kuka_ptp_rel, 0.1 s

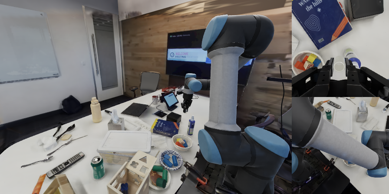R joints -234 -69 112 -134 -90 -44, 422 -360 236, 0 0 -100, -18 -98 0, 22. Camera 100 526 684, 61 -71 -36, -75 -66 1

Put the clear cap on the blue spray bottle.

PTP_REL {A1 -0.58, A2 -0.12, A3 0.14, A4 0.00, A5 -0.01, A6 0.13}
GRIP(0.0)
